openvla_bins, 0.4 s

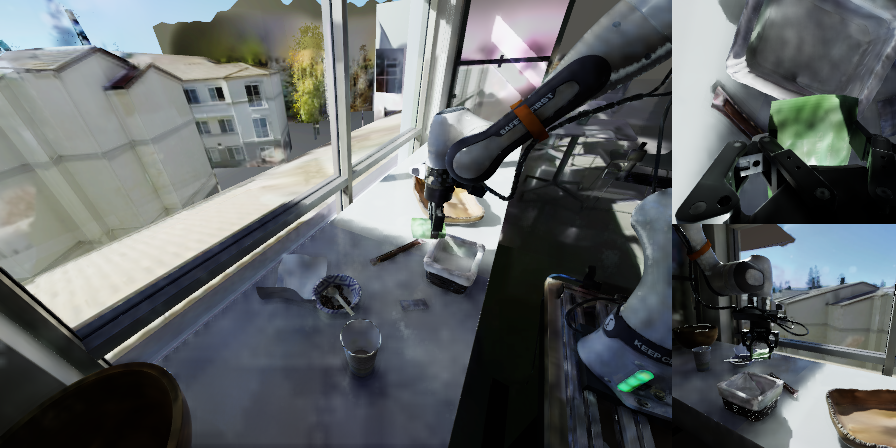R 301 20 759, 10 83 55, -22 56 -80, 67. Camera 615, -6 -83 -56

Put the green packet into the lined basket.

160 138 114 129 154 145 77
